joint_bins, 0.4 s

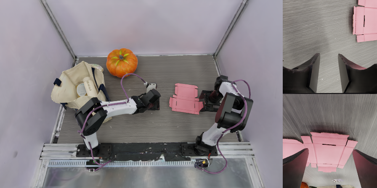R joints -21 96 60 -52 -3 75, 276 -368 47, 4 3 -100, -99 11 -4, 87. L joints -57 103 65 -10 -15 -45, 262 -64 74, 56 -39 -73, -21 -92 33, 37. Camera -168 12 962, 50 1 -87, -1 -100 -2

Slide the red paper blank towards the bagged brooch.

126 130 130 128 127 130 254 128 128 128 128 128 128 104
